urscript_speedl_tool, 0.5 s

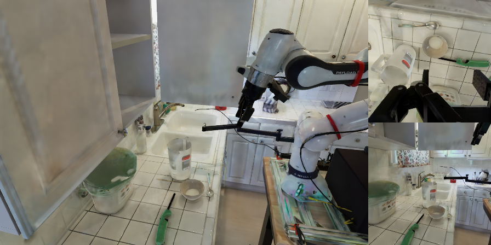R 217 376 790, -25 96 16, -12 13 -98, 62. Camera 856, 0 44 90, 100 0 0

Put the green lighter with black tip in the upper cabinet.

speedl(in_tool([-0.056, 0.071, 0.083, 0.20, 0.02, 0.30]), a=5)
rq_move(77)
